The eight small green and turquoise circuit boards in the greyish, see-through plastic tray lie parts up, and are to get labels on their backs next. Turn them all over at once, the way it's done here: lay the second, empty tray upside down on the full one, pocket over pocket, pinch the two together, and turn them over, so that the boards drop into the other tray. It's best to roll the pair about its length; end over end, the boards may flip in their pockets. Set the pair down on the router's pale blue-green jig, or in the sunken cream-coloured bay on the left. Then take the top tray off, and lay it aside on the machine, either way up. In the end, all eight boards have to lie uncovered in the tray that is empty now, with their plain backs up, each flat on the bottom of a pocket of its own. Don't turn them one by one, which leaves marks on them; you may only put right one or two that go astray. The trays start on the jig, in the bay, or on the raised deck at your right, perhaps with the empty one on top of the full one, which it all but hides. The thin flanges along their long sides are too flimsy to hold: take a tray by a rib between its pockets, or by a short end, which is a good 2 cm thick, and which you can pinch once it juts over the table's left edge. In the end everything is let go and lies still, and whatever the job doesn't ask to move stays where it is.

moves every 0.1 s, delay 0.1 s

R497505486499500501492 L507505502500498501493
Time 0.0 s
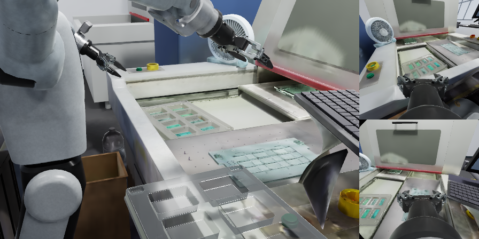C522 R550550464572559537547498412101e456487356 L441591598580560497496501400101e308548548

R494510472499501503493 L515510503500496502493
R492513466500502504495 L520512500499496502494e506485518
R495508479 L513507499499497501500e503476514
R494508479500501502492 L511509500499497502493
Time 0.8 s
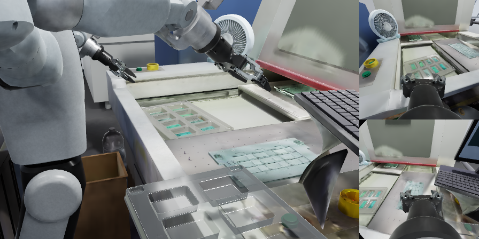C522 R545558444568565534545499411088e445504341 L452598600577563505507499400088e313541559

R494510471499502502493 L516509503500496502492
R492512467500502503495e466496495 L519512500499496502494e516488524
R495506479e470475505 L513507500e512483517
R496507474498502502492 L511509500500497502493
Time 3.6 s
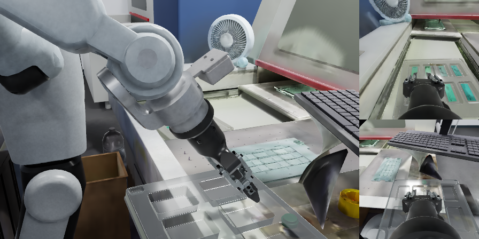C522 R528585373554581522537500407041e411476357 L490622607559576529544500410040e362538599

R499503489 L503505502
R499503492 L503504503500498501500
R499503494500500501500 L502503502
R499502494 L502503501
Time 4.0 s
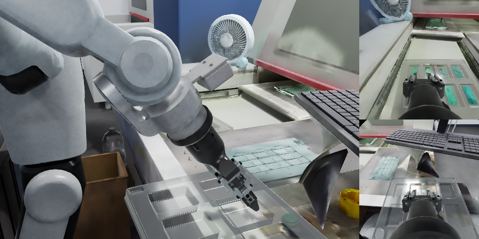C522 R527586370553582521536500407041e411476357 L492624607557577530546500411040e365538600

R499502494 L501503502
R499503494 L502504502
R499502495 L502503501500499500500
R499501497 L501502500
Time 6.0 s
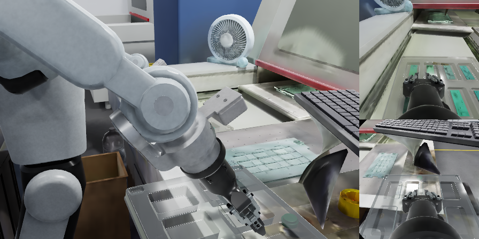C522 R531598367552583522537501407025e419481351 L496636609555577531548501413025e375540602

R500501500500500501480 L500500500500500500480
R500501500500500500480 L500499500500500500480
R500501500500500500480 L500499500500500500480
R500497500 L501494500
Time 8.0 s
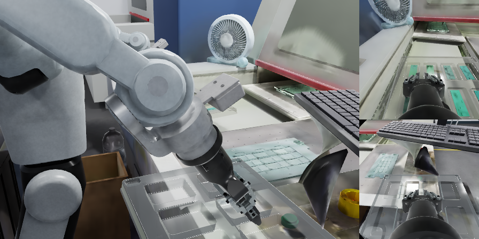C522 R529593367552583521537500407021e416478354 L498616610554578531549501413021e371537601

R500497501 L502492500
L502495500e500495500
L501496500e500495500
L501498499
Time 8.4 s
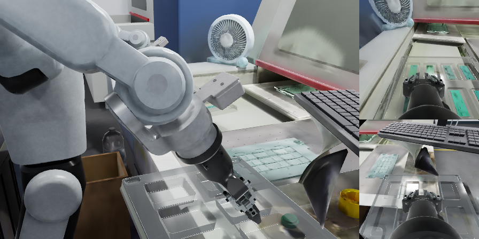C522 R529592367552583521537500407021e416478354 L498614610555578532549501413021e371537601

L501499498
L502497499
L502498499
L501498500
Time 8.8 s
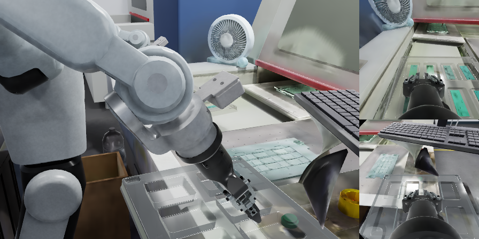C522 R529592367552583521537501407021e416478354 L498613610555578531549501413021e371536601

hold
hold
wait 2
R498500509500503500490 L508501487
R496500517500506500490 L515501474500498500490
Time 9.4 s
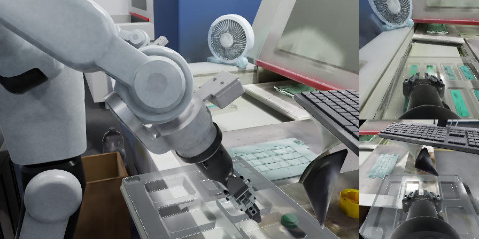C522 R529592368552583521536501407021e416478354 L498613609555577532549501413021e372536601

R494501524500506500490 L520502465
R495501517500503500490 L513502477
R495501517500503500490 L513501479499499500490
R496500517500506500490 L515501475
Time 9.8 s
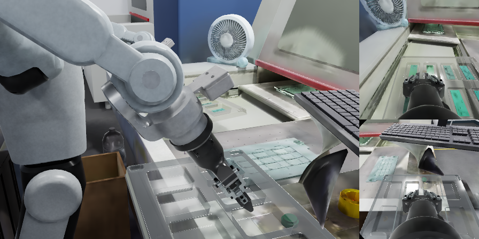C522 R528592375554583517529501404021e414477355 L505614599554578532551500414021e382535603

R494501524501506500490 L520500467500499499490
R496501517500503500490 L513500478
R497500517500502500490 L513501477
R497500518500504500490 L516501475500498500490
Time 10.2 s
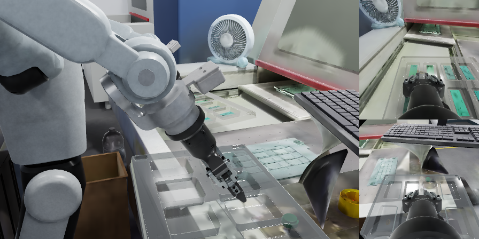C522 R527592382555583514522501402021e413476356 L510614588554577533552500415021e393535603

R495501523500504500490 L520501467
R497501516 L514500480
R497502516500501500490 L514501480499499500490
R498502519500503500490 L516501477499497500490
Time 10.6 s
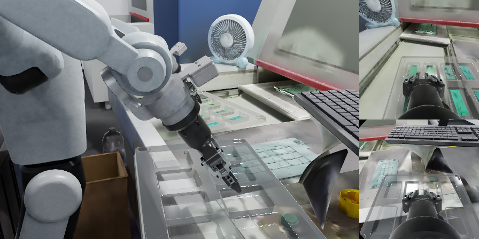C522 R526591389556582511517501401021e414476356 L516614578554578533553499415021e405534602

R497502525 L520500468
R498501517 L514500480
R499501516500501500490 L514501480500498500490
R499501519 L516501477500497500490
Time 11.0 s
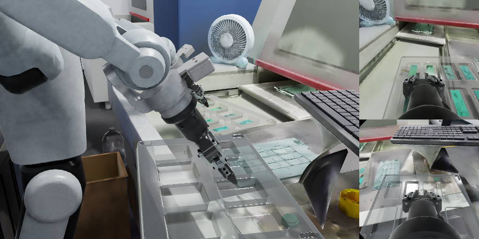C522 R525591396556582509514501401021e417476356 L522615568553578534555498417021e417535599

R498502525 L521501468
R499502517 L514500481500499500490e526493488
R499502517 L514501480499498500490e526491487
R500501519 L517500477
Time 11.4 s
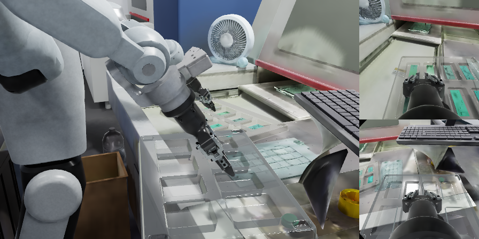C522 R525591403556582509514501401021e421477355 L529615557552578534557498418021e429534593

R499501524 L519501470500498500490
R499501516500500500490 L513501481
R499502516 L515501479e524492482
R500502519 L517501476500498500490e529489477
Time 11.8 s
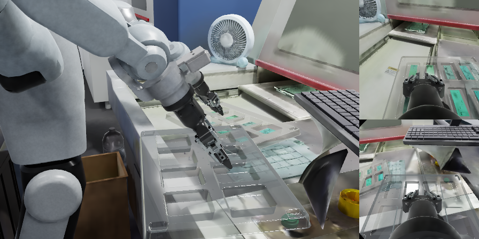C522 R525591410556582509513501401021e426478354 L534616547552578535559497419021e440533587

R499502525500500500490 L521500469500498499490
R499501516 L513501483
R499501522 L509508490
R500501529 L508514492e513497487
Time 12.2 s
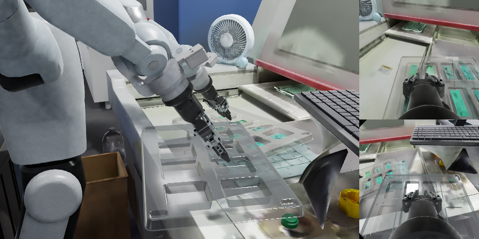C522 R525591418557582508513501401021e434480354 L540616537552578535560496420021e449531579

R501502536 L505515493e511495488
R503502535e542512503 L502510500
R508502532500498501490e540513504 L501505503500499500520
R511501531501497500490 L501502501500499500520
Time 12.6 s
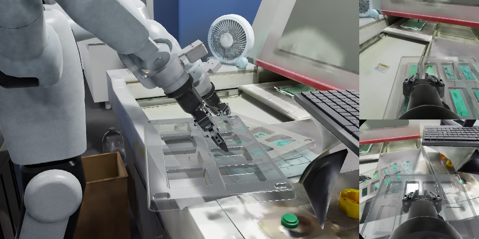C522 R525592431556582508513501401021e448482356 L542621535551578535560496420022e452530576

R516500527500497500490 L501501500500500500517
R517501525500496500490 L500501500500500500505e502494497
R520500522500495500490e526510507 L495487499e497486501
R520501517500495500490e523515502 L490472497499500500500
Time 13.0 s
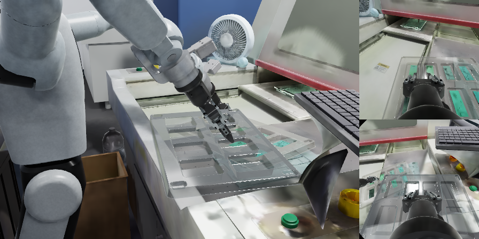C522 R531592443555582512519501402021e459482362 L542621535551578536561496421039e452529576

R519501514500497500490 L490469495
R523501515500495500490 L487476507493503498500
R528500517500493500490e518508507 L483481518487505498500
R521500509500496499490e513512500 L486489518491502499500
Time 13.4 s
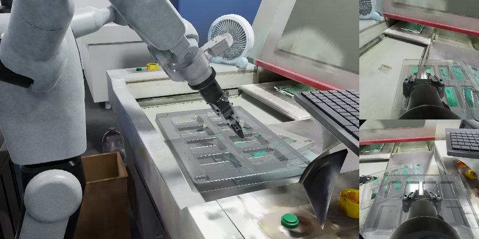C522 R539592450554583516528501404021e466484365 L537610537553580528558489419039e445524582

R519500509501497500490 L489490513491503498500
R519501510500495500490 L488492513489505498500
R523499509500496499490 L487490522489502498500e453515526
R514500504 L492494508494502499500e474515514
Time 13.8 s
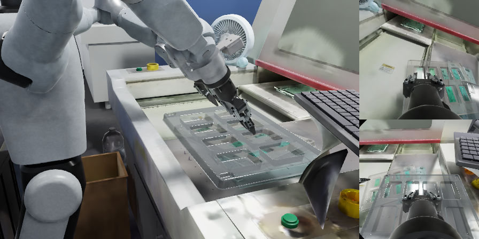C522 R546592454553582521534502406021e471487366 L533605544557581514554476419039e427525593

R511500504500498500490e507508500 L494497506495502499500
R511501505500497500490e507509499 L494496506494502499500
R512501505 L493496511494501499500
R510500503500499500490 L494497506495502499500
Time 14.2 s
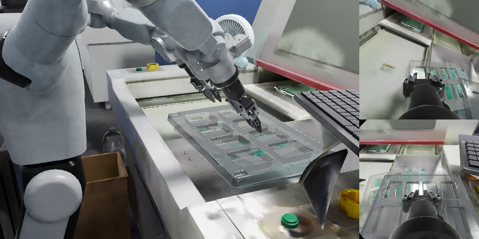C522 R550592457552582523538502407021e474489367 L530603548558581506551469420039e417529598

R508500503500498500490 L495498505496501500500
R507500501 L497498503497501500500e490510504
R506501501 L498498503497501500500e491511503
R506500502500499500490 L497499505
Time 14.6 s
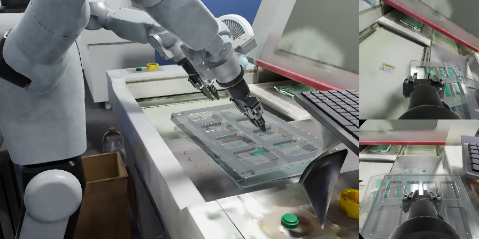C522 R553592458551582524539502408021e475489368 L529602550559581501549465420039e412531600

R506500502e504506499 L498498505497500499500
R507500501499499499490e504506498 L498499503497501499500
R504501500 L497500502
R502501498
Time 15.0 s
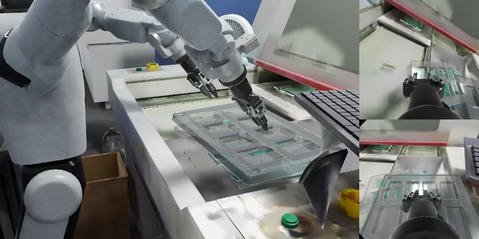C522 R554592459551582524541501409021e476490369 L528601552560580498549462421039e408533601

R502500498 Le500505500
R502500498 Le500505500
R502501498
R502501498
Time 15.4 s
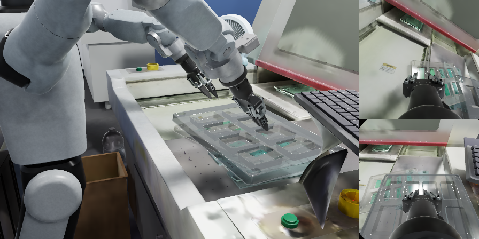C522 R554592459551582524541501409021e477490369 L528601551560580498548462421039e408534601

R501500499
hold
hold
hold
hold
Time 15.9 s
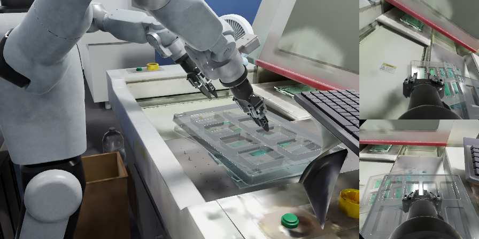C522 R555592459551582524541501409021e477490369 L528601551560580498548462421039e407534601

R499503515500499500490 L498501504497501500500
R499506529500497500490 L496501507495501499500
R498508537500496500490 L496501511494501499500
R498509536500497500490 L495500509494502499500
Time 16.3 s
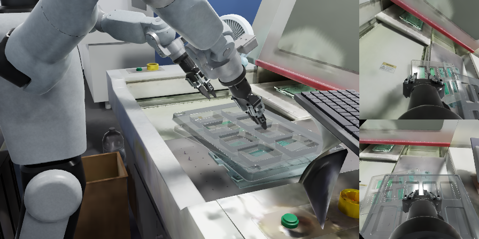C522 R555593466551582525543501410021e480489375 L526602553560580493547458422039e404535602

R497509537499496500490 L496500511494501499500
R498508537499496500490 L496501511494501499500
R499507537499497500490e519508526 L496501510494501499500
R499508537499497500490e519511525 L495500511494501499500
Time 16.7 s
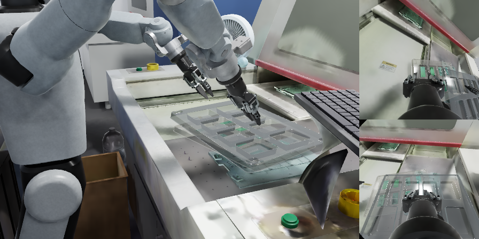C522 R554596480550582527547500412021e488488387 L524602556560578484544451425039e397536603

R497509537500496501490 L495500510494501499500e484508501
R497508537500496500490 L496501511494501498500e485508501
R498508537500497500490 L496500510494502498500
R498508538500497500490 L496500512494501499500
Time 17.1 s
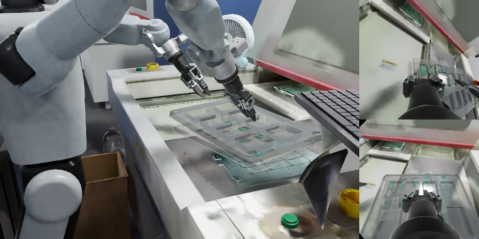C522 R553599495548583529551500414021e494492398 L522602559561575475541444428039e391538603

R499508537500497500490e515516525 L497501511494501499500
R499508537499497500490e515519524 L497502509494501499500
R498509537499497500490 L496502509495501499500
R498508538500496500490 L496502509494501499500
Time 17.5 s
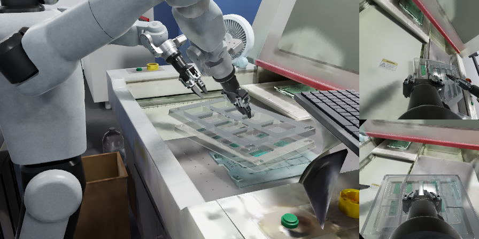C522 R553602509547583530555499416021e499497409 L520603562561572467538437432039e387539603

R498508537500496500490 L496503508494502499500
R498508534e510521522 L497504508495501499500
R498512530500498500490e511527517 L496505508493501499500
R498518525500498501490 L494506507492502499500
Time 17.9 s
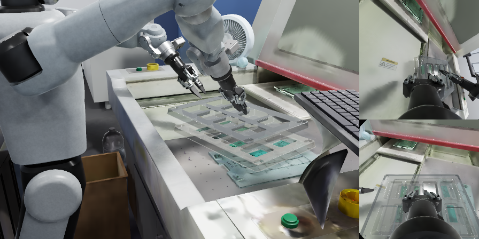C522 R552605523547583531558498419021e502502419 L518603563561567459535430437039e384539603

R498521514 L495508509492502499505e499496500
R499520506 L496508507491502499505e503491500
R499517501e507521497 L496509506492502499506
R498514501e507521495 L496510504492503499500
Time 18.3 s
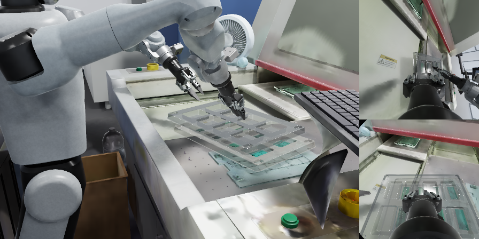C522 R552613528546583532559498420021e505509424 L516605565561560448530422446043e384537603

R498508501500500501520 L496511502492503499505
R499502500500500500520 L494515504493502500500
R499500500500500500517 L494514503492502500506
R499501500500499500505 L497510501492503499500e530480496
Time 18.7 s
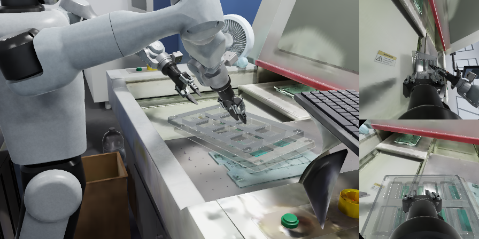C522 R552615528546583532559498420036e506514422 L515608564560551438526415455048e392527603

R495486497e501501489 L497510503494503500505
R491472494e499494483 L498510504496502500500
R489464495 L499508503496501499500
R488471485501500499500 L497508501494502499500
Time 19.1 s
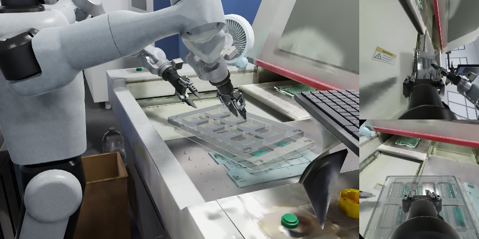C522 R551608526545583532559498420039e506513418 L514611563558544431523410463053e402522601

R490478474502501498500 L497509500494502499500e527497494
R490487474 L498509502496502500500
R490493473501501498500 L498508502496502500506
R491497468501502498500 L498506502495502499506
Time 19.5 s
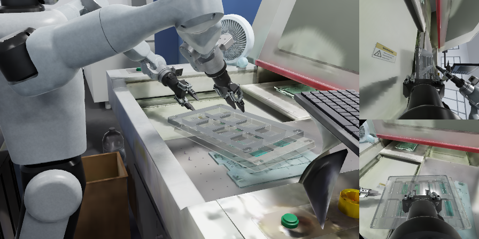C522 R548600517548581533558499419039e504508407 L513613563557536426521407470054e410523599

R490499462500502498500 L498507501495502499505
R492499477 L498506502
R491499478501501499500e494503476 L500503502
R492498470502501498500e491504468 Le513492494
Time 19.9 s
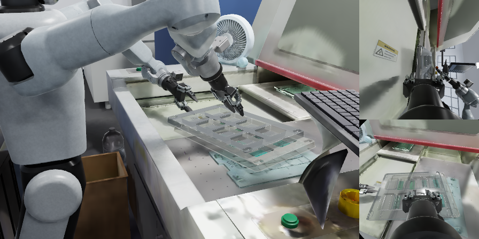C522 R545599505551580532556498417039e501507396 L512615563555531423520405475059e415524598

R491498463502502498500 Le515490493
R492500478
R492499478500501499500
R493497470501501498500
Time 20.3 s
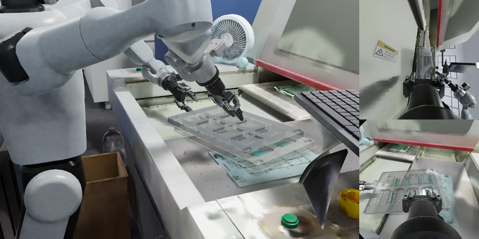C522 R543598494554578533553499415039e497508384 L512615563555532423520405475059e418523597

R491498463501502498500 Le513492493
R492500477 Le515491493
R493497478501501499500
R494493471502501498500
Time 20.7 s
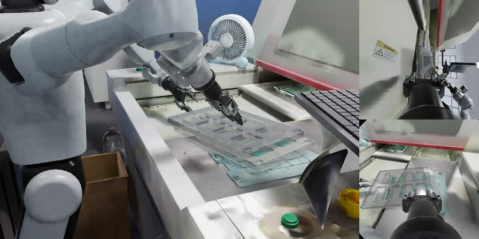C522 R541597483556576532551499414039e491510372 L512615562555532423520405475059e421521596

R492493465502502498500
R492489468501502498500
R495485469501502498500 Le511494494
R497483471502502497500 Le511494494
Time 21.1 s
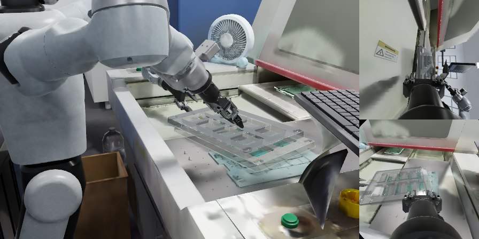C522 R539593469560574532548499412039e481514358 L512615563555531423520405475059e422521595

R498480472502503497500
R499477473502503498500
R501476476502502498500
R501483485
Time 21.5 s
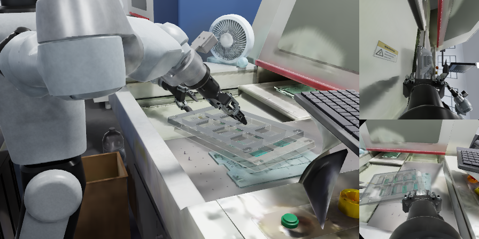C522 R539584457563571531545499410039e469520347 L512615563555532423520405475059e424520594

R500485489502501498500
R500486489
R501486489501501498500e486506492
R501488491
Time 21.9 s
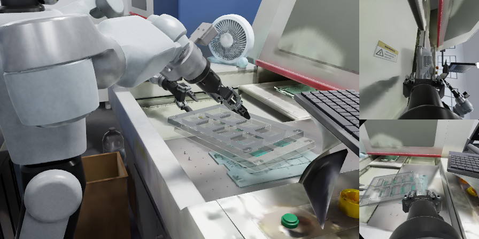C522 R539578452565569531543500410039e462525342 L512615563555532423520405475059e424520594

R499492493501501499500
R500494495
R499495496
R500495496 Le504498498
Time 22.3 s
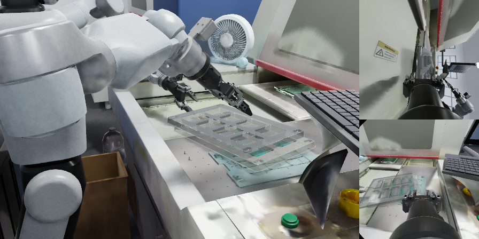C522 R540575449567568531542501409039e458527340 L512615563555532423520405475059e424520594

R500495497 Le504498497
R500496497500501499500
R501495496
R500496498
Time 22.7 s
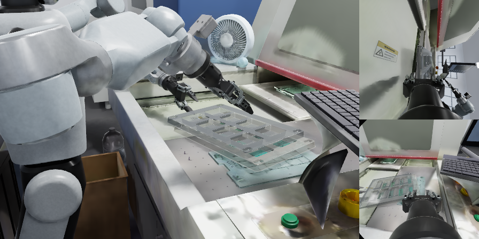C522 R540574447567567531541500409039e457528339 L512615563555532423520405475059e425519593

R500497499
hold
hold
hold
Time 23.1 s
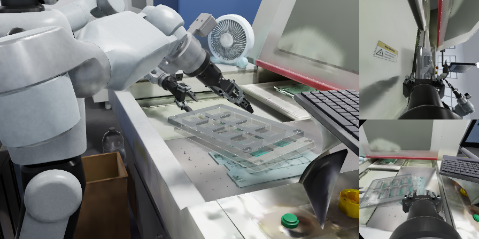C522 R540573447567567531541500409039e456528339 L512615563555532423520405475059e425520593

hold
L504501494495500497500
L507502489490500493500
L507506486489500492500
L509504488489500491500e501539504
L510502488489500492500e498540504
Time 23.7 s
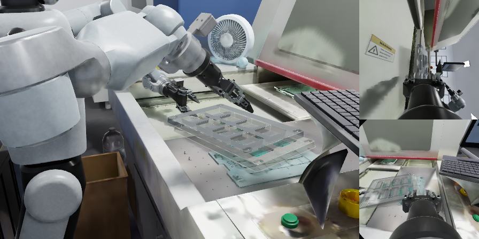C522 R540573447567567531541500409039e456529339 L515616558557516420510401488059e428529594

L509501491489500492500
L507497495494500495474
L503497498499500498474e492508504
L502495501500500499460e489503505
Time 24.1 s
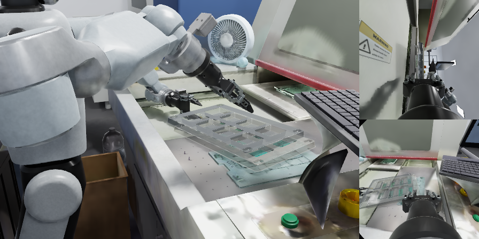C522 R540573447567567531541500409039e456529339 L517617554558502418502400499046e429541594

L500498500499499500461
L499501499500500500471
L499500500500500500481
L500500500500500500481
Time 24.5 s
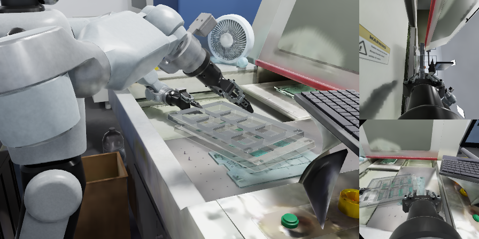C522 R540573447567567531541500409039e456529339 L518616555558501419501400500020e426541595

L500501500500500500481
L500494500
L500487500
L500470500
L499460499e475476510
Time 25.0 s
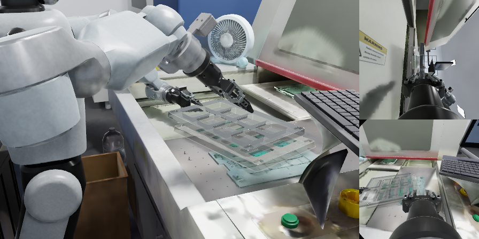C522 R540573447567567531541500409039e456529339 L518612555558502419501400499020e424538596

L499452499e470474510
L499449498
L500467497
L499491497
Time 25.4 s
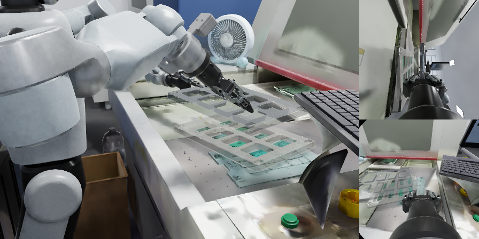C522 R540573447567567531541500409039e456529339 L518594555558501419501400499020e415529599

L497504498
hold
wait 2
L500494497505498495490
L500487495511495489490
